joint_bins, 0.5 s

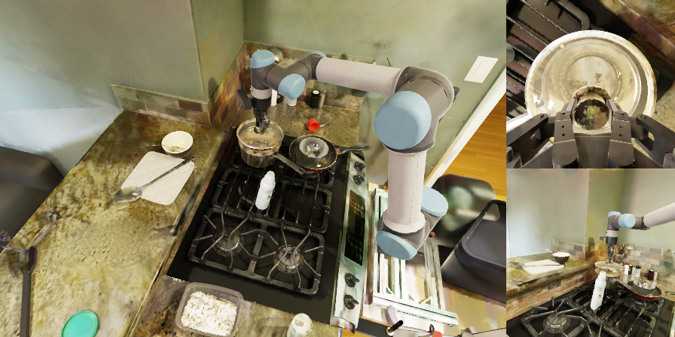R joints -209 -70 84 -104 -90 -64, 612 -187 229, 0 0 -100, 57 -82 0, 37. Camera 393 680 1025, 18 -62 -76, -96 -28 0

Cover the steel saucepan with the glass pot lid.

128 131 135 118 128 128 0
